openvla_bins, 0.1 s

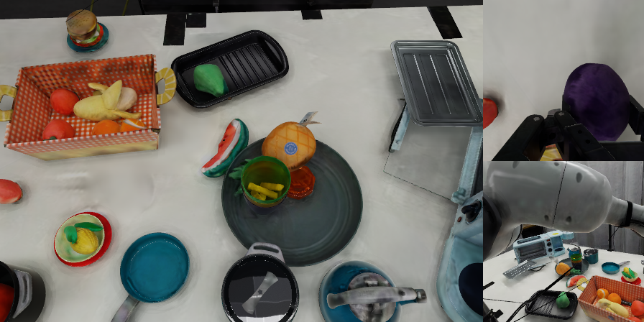R -513 -131 625, 2 44 90, -9 -90 44, 57. Camera 617, -1 -45 -89

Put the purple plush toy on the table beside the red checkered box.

128 130 132 128 128 128 49
